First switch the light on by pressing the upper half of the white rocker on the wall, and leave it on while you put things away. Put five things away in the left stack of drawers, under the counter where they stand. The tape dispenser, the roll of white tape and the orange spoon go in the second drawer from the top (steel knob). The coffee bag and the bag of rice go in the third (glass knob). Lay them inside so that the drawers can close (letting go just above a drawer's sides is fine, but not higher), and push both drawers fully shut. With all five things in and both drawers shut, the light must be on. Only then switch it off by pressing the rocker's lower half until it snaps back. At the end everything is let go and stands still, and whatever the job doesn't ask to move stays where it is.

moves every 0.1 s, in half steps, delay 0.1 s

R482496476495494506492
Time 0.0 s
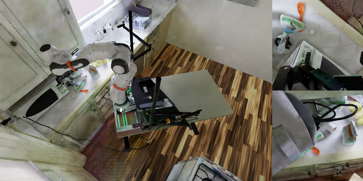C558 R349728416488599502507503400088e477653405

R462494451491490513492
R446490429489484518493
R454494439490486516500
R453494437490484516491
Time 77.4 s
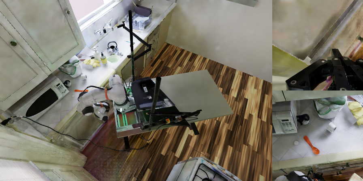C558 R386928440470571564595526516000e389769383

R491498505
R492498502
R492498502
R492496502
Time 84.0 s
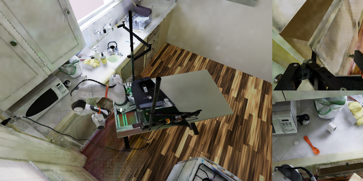C558 R398892425488549586592539491069e382743379

R615498454506528513493
R615498454508526512491e520530450
R610496451509526516491e524528442
R593494463508522512491
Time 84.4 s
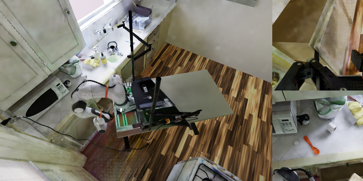C558 R407892417493548588587546482053e383745376

R604496457509524514492
R607494448509524516491
R594494458508522512494
R566466456501532502500
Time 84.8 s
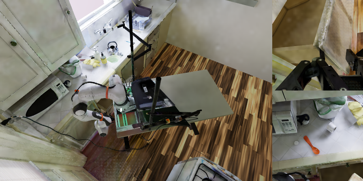C558 R415891410497546589581553475044e384745373

R533434456494540495500e483426520
R509392462489548493500e472370553
R496358466482550489500
R480338481478546490500
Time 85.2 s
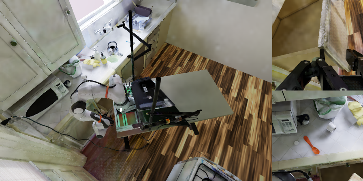C558 R415883405514548587575552459044e383736378

R472330496477540493500
R464332507476536497507
R463336509475530501507
R463342507474528504508e571298562
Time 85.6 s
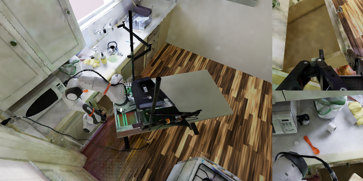C558 R405861407531556577566546441052e383711393

R462344506475526508500e592304547
R458344505474524512506
R455346503473522515500
R453348504472524517507
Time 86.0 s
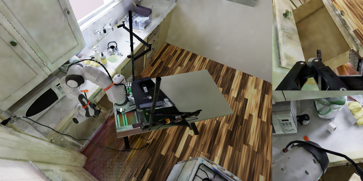C558 R394841412537565566555542428058e395686403

R450352507471524522500
R442364514468526525506
R434376518465526530500
R435404520465522530500
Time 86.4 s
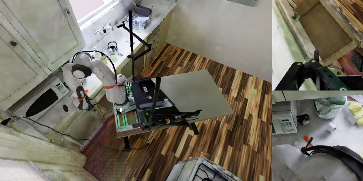C558 R382821417538577551539537416065e412668408

R438430521465520530500
R451454511470516524500
R449474512470516524500
R442484514468516527500
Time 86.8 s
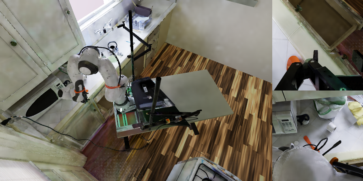C558 R372811425531588536526529408065e425660409

R447490510472514525500
R439494519471516528500
R429496522472516530500
R430498518475514527500
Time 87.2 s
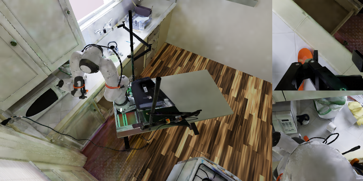C558 R365810432522595522515519403065e428659412

R425502523475514529500
R423508522475516529500
R422514520477516528500
R440516508481510520500
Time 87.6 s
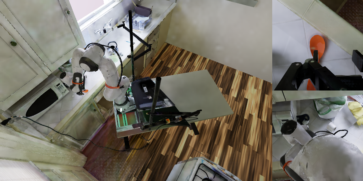C558 R357809439511599512505512401065e428659415

R444518503484508517500
R447518498486508517500
R446516496486508517500
R451516496488506516500
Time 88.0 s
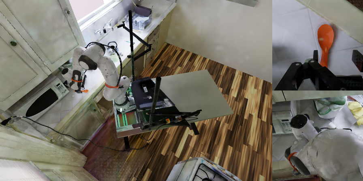C558 R352810444505600507500507400065e427661419

R455514495490506514500
R458514492489504512500
R459512490491504511500
R461510489491504511500e481512506
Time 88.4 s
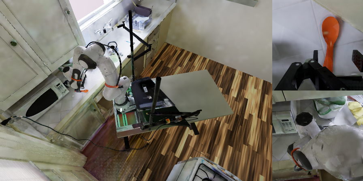C558 R349812446500600504497505400065e425662422

R460510487491504511500
R464510486493504511500
R469510482494502508500
R473508479494500508500
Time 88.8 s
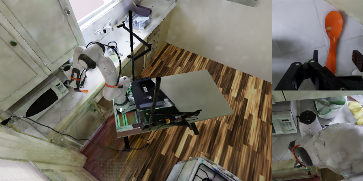C558 R347812448498600503495503400065e425663423

R474508477495500506500
R476506476495500506500
R476506478495500506500
R481506481
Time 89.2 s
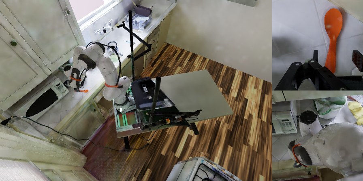C558 R345812447496600501495501400065e424664423

R488504487
R494502495
hold
hold
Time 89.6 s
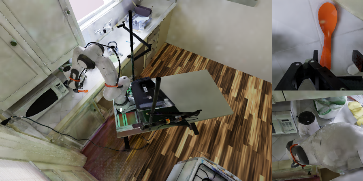C558 R344813445495600500495500400065e423664423

hold
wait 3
R499510503
R497522505
R496534508
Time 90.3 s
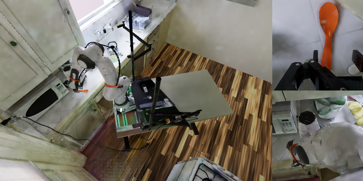C558 R344813445495600500495500400065e422665424

R495542510
R495542510
R495538512502500499500
R497530509
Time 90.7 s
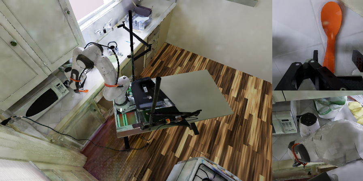C558 R343819446494600499494499400065e420667426

R497522509
R495512506
R497508505
R497504503504500499460
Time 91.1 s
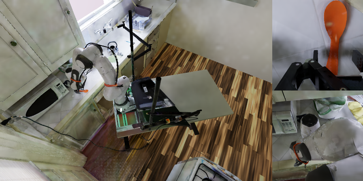C558 R343821447494600499494499400065e418669428

R499502503504500499460
R499502503504500499460
R499502503504502499460
R501502502504502499460
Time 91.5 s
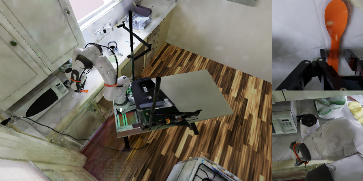C558 R343821447495600500495500400033e418669428

R501502502502502499467
R500502500500500500477
R501502497500500500482
R502502499500500500482
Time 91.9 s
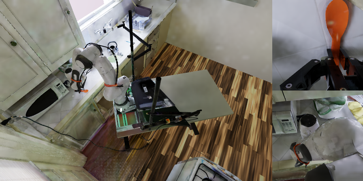C558 R343821447495600501494501400019e417669427

R501502497500500500482
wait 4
R508478493
R517452488
R526428483
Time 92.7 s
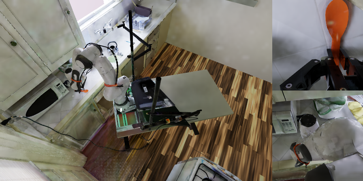C558 R342821447494600501494501400019e419668427

R537406478
R540420481
R540440488
R537464491
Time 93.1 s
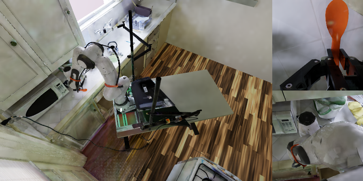C558 R343812446493600502493502400019e423664423

R531480492
R527488492
R523488493
R519488494
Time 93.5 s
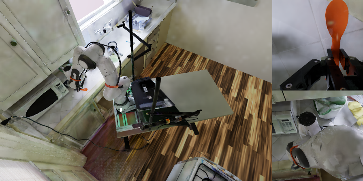C558 R346811445494600501493501400019e425662421

R513488496
R508490498
R502496499
hold
